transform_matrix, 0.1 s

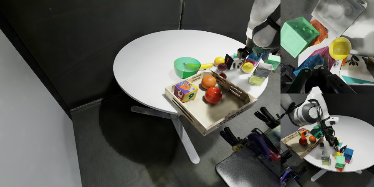R 503 -251 105, 4 -39 -92, 37 86 -35, 69. Camera 145 538 554, 66 -25 -71, -42 -90 -8
matrix: -0.929 0.369 0.041 0.503 0.325 0.862 -0.389 -0.251 -0.178 -0.348 -0.920 0.105; gripper: 0.069

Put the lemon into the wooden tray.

matrix: -0.925 0.378 0.040 0.505 0.328 0.848 -0.417 -0.255 -0.191 -0.373 -0.908 0.107
